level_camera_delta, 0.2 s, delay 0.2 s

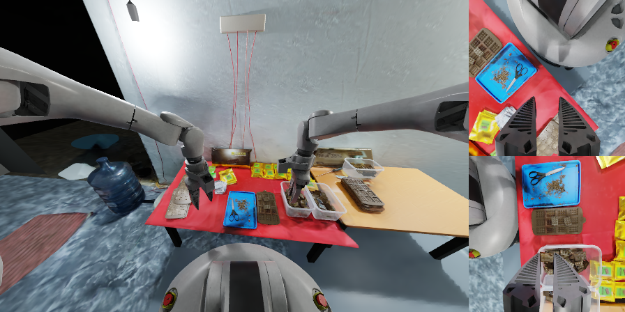R 273 527 439, -1 100 -7, 12 8 99, 33. L -146 515 404, 0 100 0, -76 0 -65, 58. Base. Camera 657, -1 54 84, 100 1 0

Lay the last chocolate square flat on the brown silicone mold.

R452499492501499500495 L500500500500500500502
